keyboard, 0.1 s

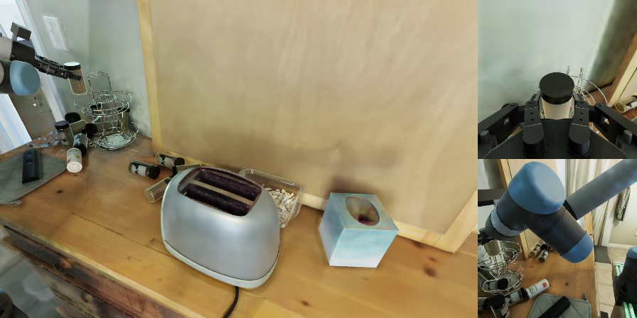R -511 263 803, 61 52 60, 70 0 -72, 40. Camera 526, 3 57 82, 100 -5 0

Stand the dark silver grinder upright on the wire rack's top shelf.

> f6 w1 x40
